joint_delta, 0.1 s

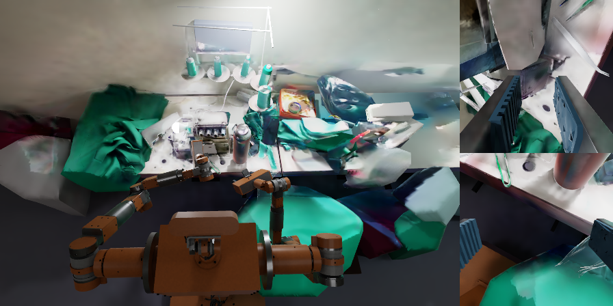R joints 115 -97 -97 -118 8 110 -15, 423 -143 134, 51 27 -82, 47 -88 0, 87. L joints -132 -98 164 -91 -4 112 12, 546 94 145, 53 19 -82, -83 -8 -55, 24. Camera -120 -44 1336, 50 -3 -87, -2 -100 2

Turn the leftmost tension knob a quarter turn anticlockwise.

R500500500500500500500501 L582480520477758469721505
